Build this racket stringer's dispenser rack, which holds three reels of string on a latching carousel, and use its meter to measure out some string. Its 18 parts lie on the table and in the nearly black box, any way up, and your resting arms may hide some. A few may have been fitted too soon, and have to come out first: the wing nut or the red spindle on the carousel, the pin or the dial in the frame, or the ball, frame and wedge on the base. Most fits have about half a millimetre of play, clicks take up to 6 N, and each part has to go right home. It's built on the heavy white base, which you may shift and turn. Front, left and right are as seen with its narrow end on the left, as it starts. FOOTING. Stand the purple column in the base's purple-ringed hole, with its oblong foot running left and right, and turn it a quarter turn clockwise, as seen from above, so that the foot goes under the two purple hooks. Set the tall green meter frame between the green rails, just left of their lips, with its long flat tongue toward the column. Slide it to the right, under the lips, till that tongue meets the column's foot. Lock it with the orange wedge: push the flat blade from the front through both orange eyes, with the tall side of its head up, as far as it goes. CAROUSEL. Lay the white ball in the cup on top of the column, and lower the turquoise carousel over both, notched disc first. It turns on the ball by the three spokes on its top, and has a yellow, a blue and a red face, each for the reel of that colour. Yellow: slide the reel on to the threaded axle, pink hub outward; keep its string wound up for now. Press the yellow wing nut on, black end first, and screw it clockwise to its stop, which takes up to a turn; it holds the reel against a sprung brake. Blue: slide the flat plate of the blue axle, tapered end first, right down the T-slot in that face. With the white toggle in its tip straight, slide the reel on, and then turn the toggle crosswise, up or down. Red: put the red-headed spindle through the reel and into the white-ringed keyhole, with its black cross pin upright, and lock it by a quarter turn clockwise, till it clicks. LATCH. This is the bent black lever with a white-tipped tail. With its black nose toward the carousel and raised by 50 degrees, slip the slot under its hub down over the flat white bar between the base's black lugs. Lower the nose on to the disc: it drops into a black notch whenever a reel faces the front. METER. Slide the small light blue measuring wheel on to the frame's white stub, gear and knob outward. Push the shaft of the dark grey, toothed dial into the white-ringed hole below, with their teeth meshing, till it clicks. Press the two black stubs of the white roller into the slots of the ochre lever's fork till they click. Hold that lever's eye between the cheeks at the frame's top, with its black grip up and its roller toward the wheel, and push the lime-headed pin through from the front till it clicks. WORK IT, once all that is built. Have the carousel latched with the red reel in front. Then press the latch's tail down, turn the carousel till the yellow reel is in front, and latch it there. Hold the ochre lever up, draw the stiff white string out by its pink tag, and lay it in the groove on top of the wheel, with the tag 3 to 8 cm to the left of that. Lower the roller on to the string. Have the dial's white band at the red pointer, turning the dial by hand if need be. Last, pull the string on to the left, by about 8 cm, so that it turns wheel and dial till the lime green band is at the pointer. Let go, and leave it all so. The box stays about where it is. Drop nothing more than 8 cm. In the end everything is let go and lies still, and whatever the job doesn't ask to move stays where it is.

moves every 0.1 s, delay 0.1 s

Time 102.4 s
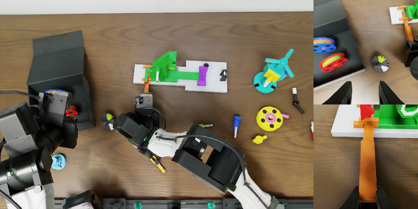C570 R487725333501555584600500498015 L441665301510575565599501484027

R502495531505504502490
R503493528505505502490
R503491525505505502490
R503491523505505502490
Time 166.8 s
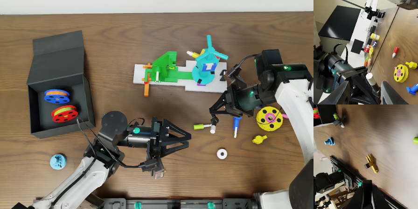C570 R536681310428569493569572500008 L519664285600503492494594466031

R473467484521480516492 L501504501
R475468485520482516492 L500504501
R479470486517486514492 L500503500
R482473487515488513492 L500502499
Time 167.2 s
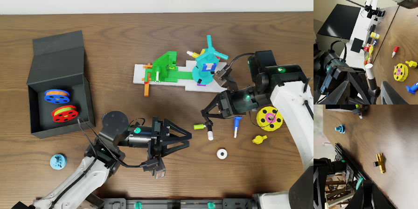C570 R530676307422561489558578524008 L519664285600504493494594466031

R484475487513490511492 L500502499
R485477487511491510492
R486478488510492510492
R487479488510492510492
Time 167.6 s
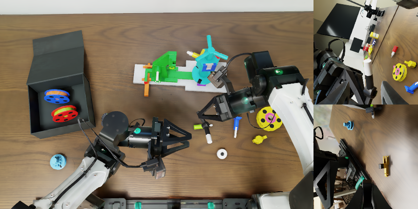C570 R526673304418556487548579538008 L519665285600504493494594465031

R487480488510492510492
R487481488510492509492
R489482489508494508492
R491482491506496507492
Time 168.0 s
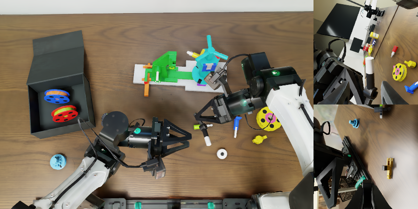C570 R524672303416553485542579544008 L519665285600504493494594465031

R493483492505497506492
R494483492504497505492
R494484493504498505492
R494484494504498505492
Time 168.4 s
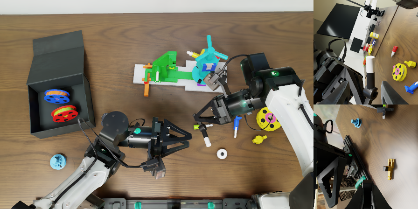C570 R523671302416551484539579547008 L519665285600504493494594465031

R495486495504499504492
R497491497502499503492
R498496498
hold
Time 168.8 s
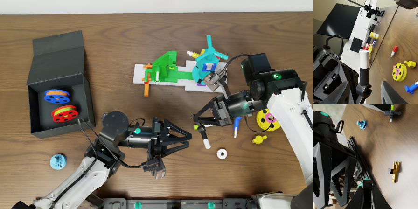C570 R522668301414548484535579550008 L519665285600504493494594465031

hold
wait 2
L505499500
L510499499500502500500
L512498500
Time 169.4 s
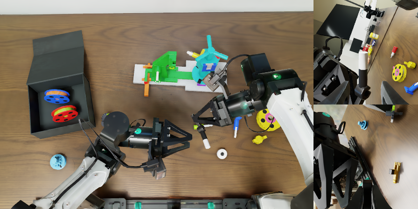C570 R522667301414548484535579550008 L519665285600504492494594465031

L509496503
L508491505
L509489505503500498500
L511488505503500498500
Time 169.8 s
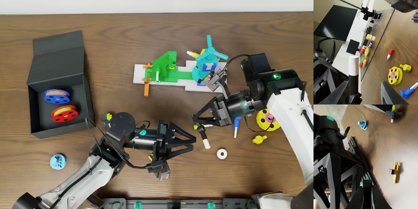C570 R522667301414548484535579550008 L522667283599505490491593464031

L511488506503500498500
L509488506503500498500
L506488506503500498500
L504488505503500498500
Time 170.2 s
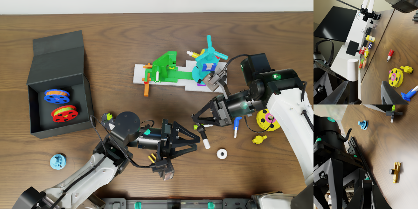C570 R522667301414548484535579550008 L525668283599506489491593464031

L503487505503500498500
L503488505503500498500
L503488505503500498500
L502492503
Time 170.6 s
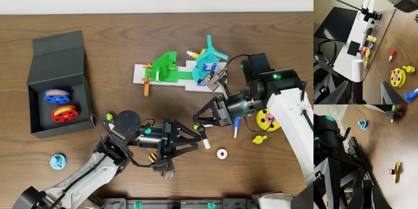C570 R522667301414548484535579550008 L525666284599505489492593465031

L501496502
L501498501
hold
hold
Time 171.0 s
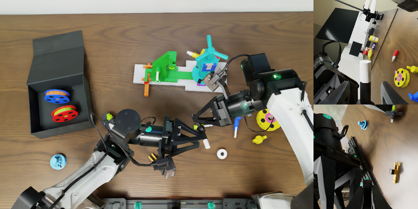C570 R522667301414548484535579550008 L526664285599504489493594467031

hold
L503501500
L506501499
L508501499
L509500500
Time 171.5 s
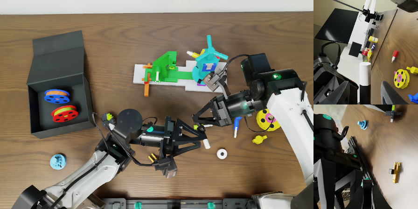C570 R522667301414548484535579550008 L527665285599504489492594467031

L509499501
L507498501
L503498501
L501497501
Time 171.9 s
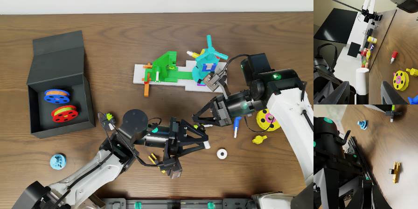C570 R522667301414548484535579550008 L529665284599505488491594466031

L500498501
L500498501
L500498501
L500499500
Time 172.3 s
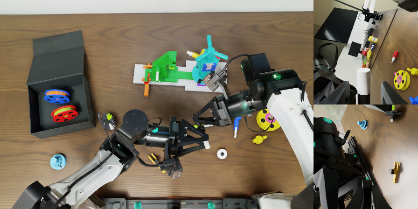C570 R522667301414548484535579550008 L530665284599505489492594466031

L500499500499499500469
L500500500499499500469
L500500500499500500489
L500499500500500500490
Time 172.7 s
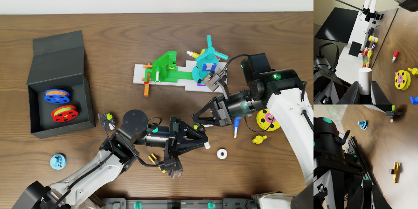C570 R522667301414548484535579550009 L530665285599504489492594466011

L500500500500500500490
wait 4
R501500501
R501499502502500500492
R501499502502500500514
R501499502501500500514
R501499502501500500511
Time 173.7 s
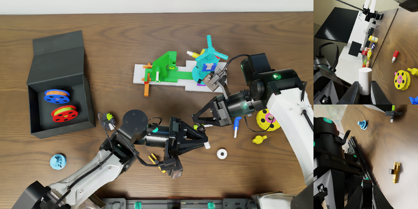C570 R522667301414548484535579551015 L530665285599504490492594466011

R501499502
R501499502
R501499502
R499499500
R498499498500499500500
R498499498
R498499499
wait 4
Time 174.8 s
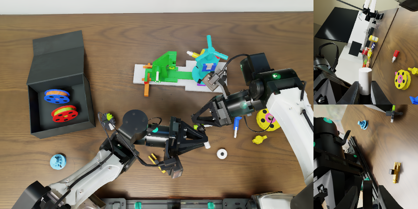C570 R521667301414548484535579551021 L530665285599504490492594466011

hold
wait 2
R512496508501501499500
R523491517502503497500
R523493519505502498500
